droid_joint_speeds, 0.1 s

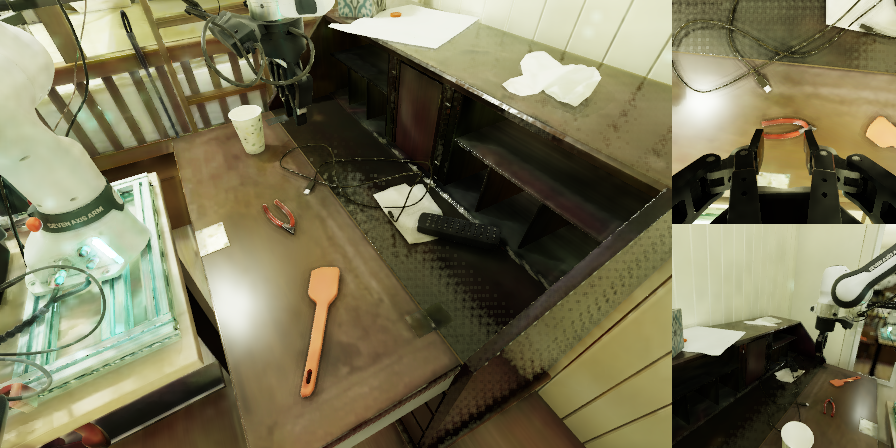R joints -14 -17 7 -150 2 134 -12, 415 -53 228, 1 -1 -100, 7 -100 1, 39. Camera 230 -622 534, 28 64 -72, 89 -46 -7

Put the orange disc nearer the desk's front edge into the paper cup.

[-0.03, 0.02, -0.04, 0.02, -0.02, 0.00, -0.03, 0.56]
